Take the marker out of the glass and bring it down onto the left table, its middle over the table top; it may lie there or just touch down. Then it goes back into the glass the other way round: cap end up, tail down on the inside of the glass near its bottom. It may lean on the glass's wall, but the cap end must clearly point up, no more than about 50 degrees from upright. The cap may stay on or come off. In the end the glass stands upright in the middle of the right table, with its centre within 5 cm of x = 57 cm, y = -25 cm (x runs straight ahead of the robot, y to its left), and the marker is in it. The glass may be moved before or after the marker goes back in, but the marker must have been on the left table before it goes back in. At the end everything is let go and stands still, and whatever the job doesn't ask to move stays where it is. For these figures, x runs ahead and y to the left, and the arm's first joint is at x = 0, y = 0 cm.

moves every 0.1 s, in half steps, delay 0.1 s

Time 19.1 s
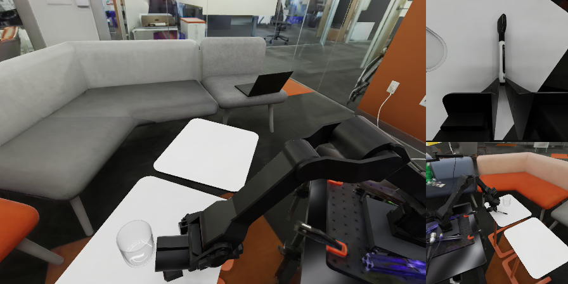C537 R496639318486591539593499536011

R500500500500500500522
hold
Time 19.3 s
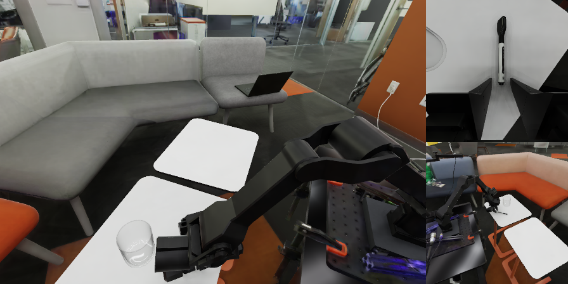C537 R496639318486591539593499536034

hold
hold
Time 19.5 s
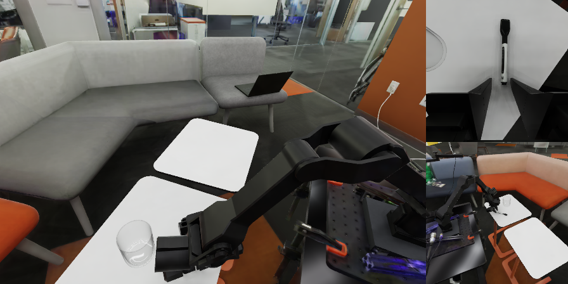C537 R496639318486591539593499536033

hold
hold
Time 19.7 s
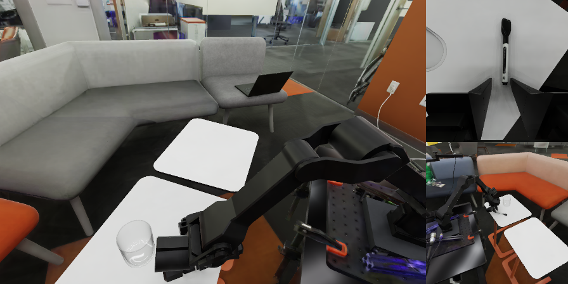C537 R496639318486591539593499536033

R500490500
R500478500
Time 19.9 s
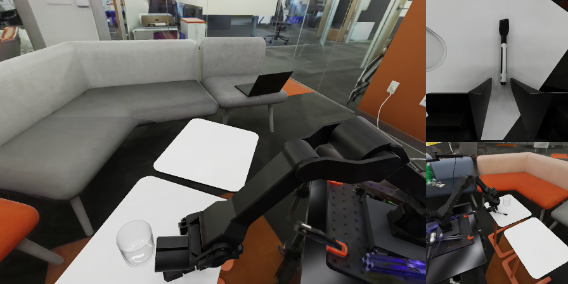C537 R496638318486591539593499536033

R500472500
R500472500
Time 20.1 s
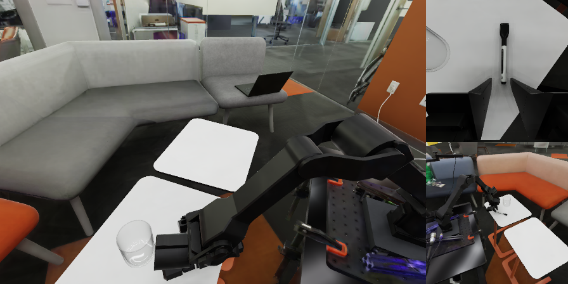C537 R496635318485591539593500536033

R502484501
R502496501
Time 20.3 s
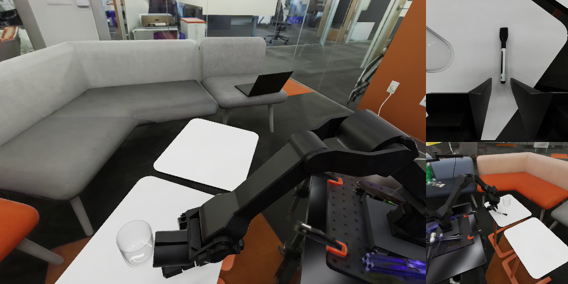C537 R496633318485591539593500536033

hold
hold
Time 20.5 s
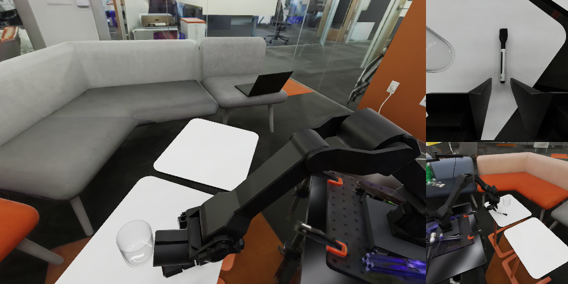C537 R496633318486591539593499536033

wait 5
R494500510497500498500
R482500533490500494500
R464496565480500490500
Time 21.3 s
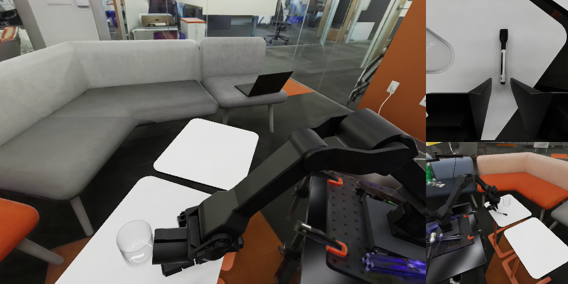C537 R495633320487592537593499536033

R460494588474500489500
R464492595473500490500
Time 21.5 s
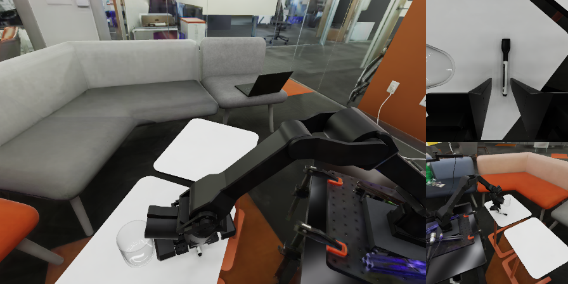C537 R490633329491596528594498535033

R473488585475498494500
R487492555483498497500
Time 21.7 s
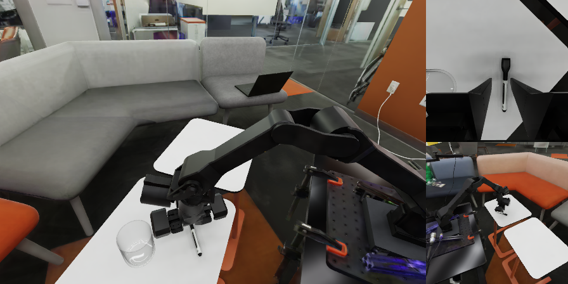C537 R488632338494598519594499535033

R495496520494498499500
hold
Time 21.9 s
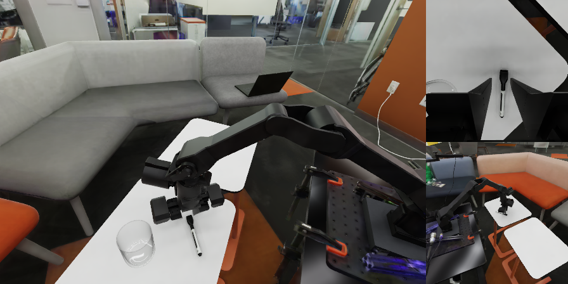C537 R487632341494598516593500536033

hold
hold
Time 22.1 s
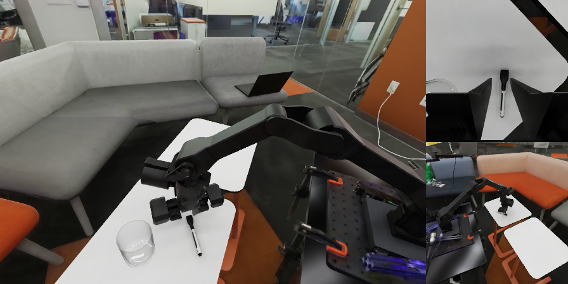C537 R487632340494598516593499537033

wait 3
R506508501500504500500
R514518504498506499500
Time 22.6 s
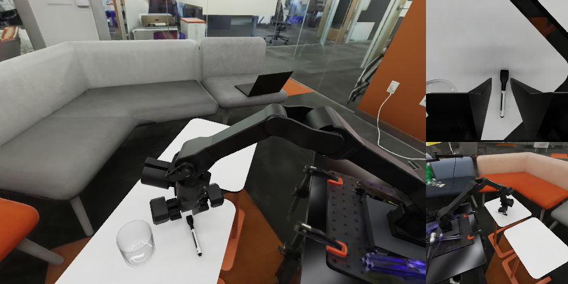C537 R487632341494598517593499536033

R514524504
R507522504500504500500
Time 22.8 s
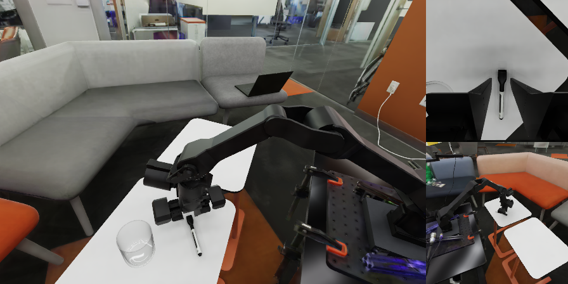C537 R489634341495599516594499534033

R503516502
R500514500
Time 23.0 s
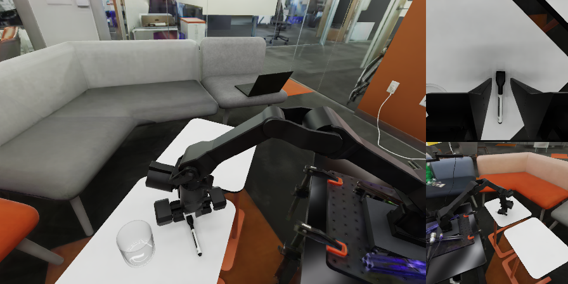C537 R489636341495599516595499533033

R498514499
R500514500
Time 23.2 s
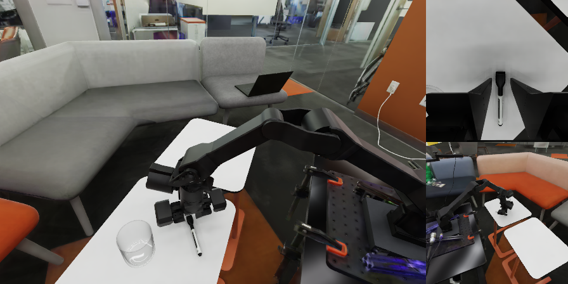C537 R489638341495599516595499533033

R500510500
R500506500500500500467
